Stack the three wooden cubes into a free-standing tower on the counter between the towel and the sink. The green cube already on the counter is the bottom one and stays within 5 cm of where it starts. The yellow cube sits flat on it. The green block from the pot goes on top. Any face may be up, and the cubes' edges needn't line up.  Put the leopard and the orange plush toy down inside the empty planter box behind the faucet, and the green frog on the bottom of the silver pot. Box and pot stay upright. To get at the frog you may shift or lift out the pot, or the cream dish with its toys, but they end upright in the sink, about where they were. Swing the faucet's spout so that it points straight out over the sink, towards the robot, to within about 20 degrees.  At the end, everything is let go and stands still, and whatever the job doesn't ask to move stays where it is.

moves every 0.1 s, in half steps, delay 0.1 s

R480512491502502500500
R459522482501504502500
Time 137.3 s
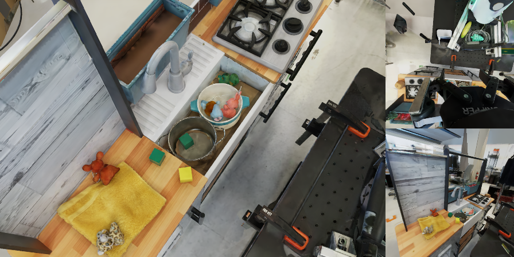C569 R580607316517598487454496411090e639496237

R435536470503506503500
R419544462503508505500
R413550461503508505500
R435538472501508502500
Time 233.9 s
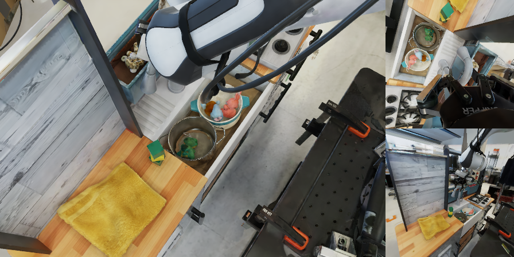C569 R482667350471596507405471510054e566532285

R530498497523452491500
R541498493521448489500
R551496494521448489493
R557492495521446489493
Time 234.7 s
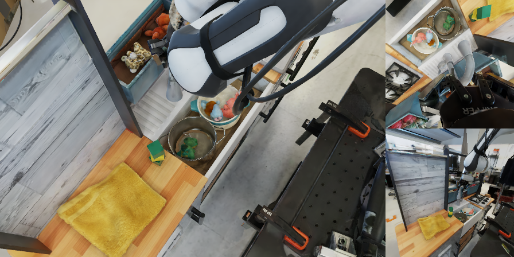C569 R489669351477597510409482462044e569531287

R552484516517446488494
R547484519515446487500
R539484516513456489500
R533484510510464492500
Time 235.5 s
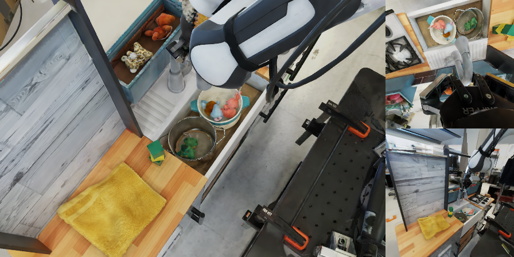C569 R496669356481597513428495430039e572529290

R531416474502496499517
R539392464500496498513
R550392452501496496524
R559400444499496496516
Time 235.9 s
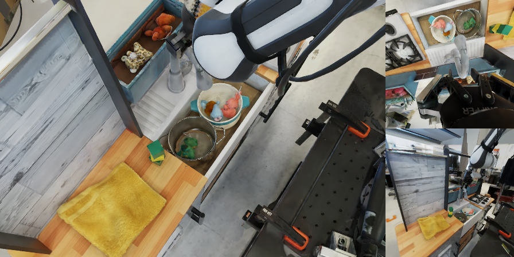C569 R496660355480597514429495430056e575524287

R558426446499496496520
R555446449501496496512
R544466461
R534478471
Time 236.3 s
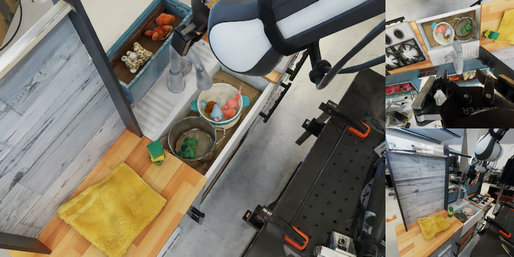C569 R501650351480597513429495430077e581516282

R525484479
R520488484
R515488489
R508490494
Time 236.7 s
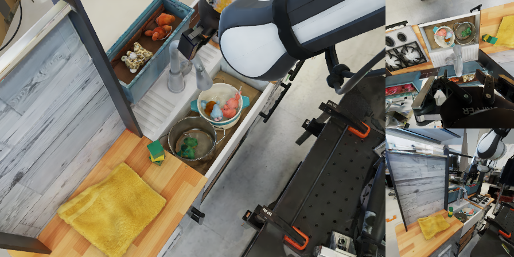C569 R504649348481597513430496429077e583513280

R502494499
hold
R497502503
R497504505
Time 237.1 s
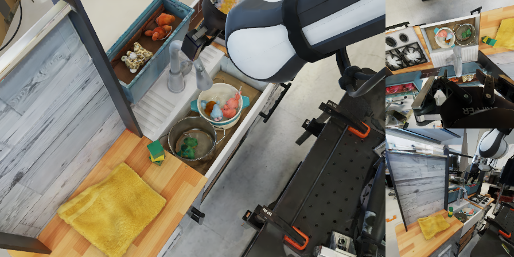C569 R505648347481597513431496428077e585512279

R497504505
R497504503
R497504503
R497504503
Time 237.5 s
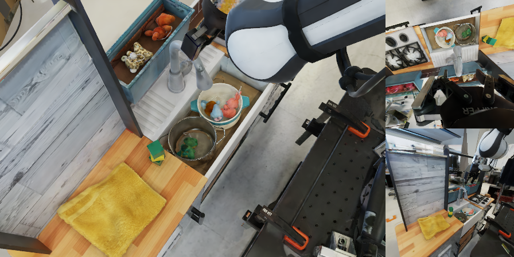C569 R505647347481597513430496428077e584512279

R497504503
R498504501
R498504501
R498504501
R498504501
R497502503
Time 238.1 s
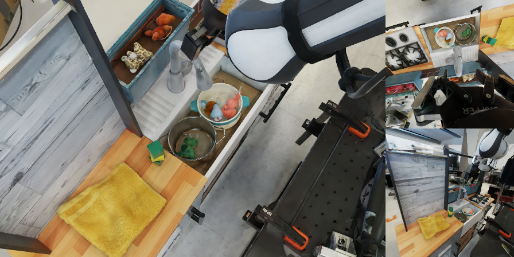C569 R505648347481597514430496429077e584512279

R497500503
R497500503
R497498503
R497498503
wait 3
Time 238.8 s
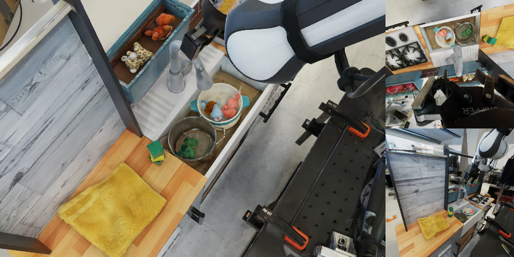C569 R505648347481597514430496429077e584512279

hold
hold
hold
hold
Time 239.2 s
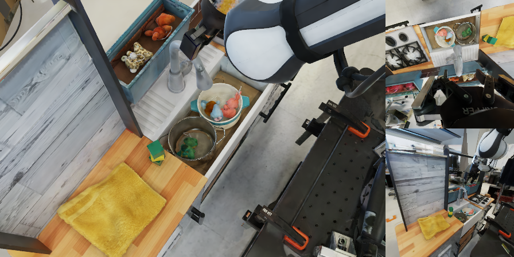C569 R505648348481597514430496429077e584512279

hold
hold
hold
hold
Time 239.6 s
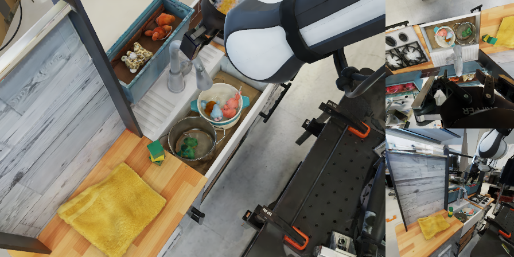C569 R505648348481597514430496429077e584512279

hold
hold
hold
hold
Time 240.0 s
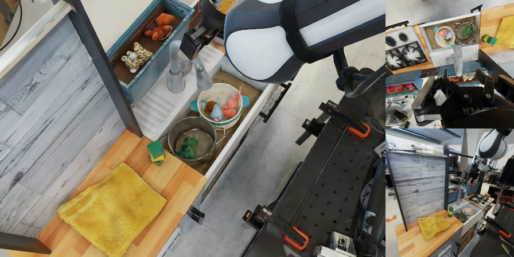C569 R505648348481597514430496429077e584512279

done
